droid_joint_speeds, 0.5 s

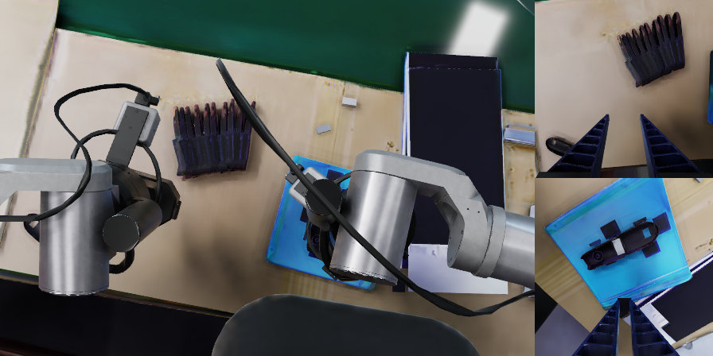R joints -60 -37 69 -113 -55 93 -63, 271 -82 66, 6 -1 -100, 85 -52 5, 15. L joints -45 73 -67 -138 37 72 13, 295 206 98, 37 -5 -93, -12 -99 0, 41. Camera 125 22 1117, 20 3 -98, 16 -99 0

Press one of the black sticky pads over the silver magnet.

[-0.29, 0.31, 0.20, 0.38, -0.04, -0.16, -0.66, 0.93, 0.00, 0.00, 0.00, 0.00, 0.00, 0.00, 0.00, 0.59]
